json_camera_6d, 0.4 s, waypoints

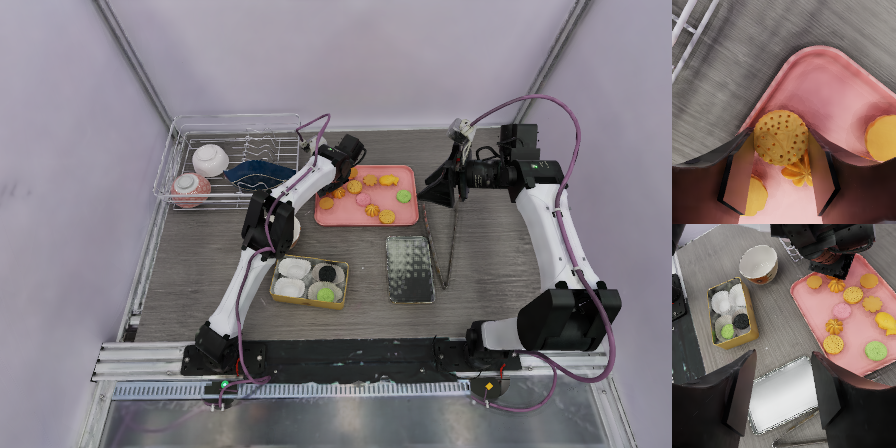R 200 -82 808, -87 -8 48, 41 -66 63, 50. L -32 -118 1137, -31 -6 95, 82 -52 24, 47. Camera 944, -2 -50 -86
{"right": {"position": [0.200, -0.082, 0.808], "rotation": [-0.265, -0.750, -0.606, 0.414, -0.656, 0.631], "gripper": 0.050}, "left": {"position": [-0.032, -0.118, 1.137], "rotation": [-0.478, -0.853, -0.210, 0.820, -0.519, 0.241], "gripper": 0.047}}

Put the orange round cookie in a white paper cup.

{"right": {"position": [0.200, -0.082, 0.808], "rotation": [-0.264, -0.751, -0.605, 0.414, -0.655, 0.632], "gripper": 0.049}, "left": {"position": [-0.031, -0.162, 1.047], "rotation": [-0.519, -0.812, -0.267, 0.827, -0.556, 0.082], "gripper": 0.035}}
